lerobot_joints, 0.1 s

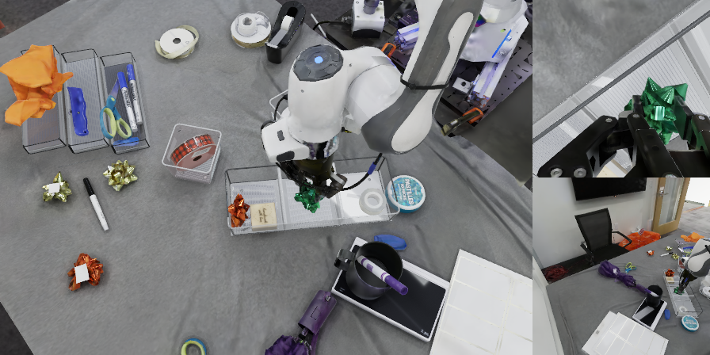R joints 4 31 -1 -129 25 162 -38, 537 29 29, 4 12 -99, -27 96 11, 33. Camera 863 257 863, -30 -34 -89, -75 66 0
{"j1.pos": 3.9, "j2.pos": 30.7, "j3.pos": -0.7, "j4.pos": -128.8, "j5.pos": 25.1, "j6.pos": 161.7, "j7.pos": -37.6, "grip.pos": 37}

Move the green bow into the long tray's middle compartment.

{"j1.pos": 3.3, "j2.pos": 31.1, "j3.pos": -0.1, "j4.pos": -128.4, "j5.pos": 25.4, "j6.pos": 162.3, "j7.pos": -38.0, "grip.pos": 81}
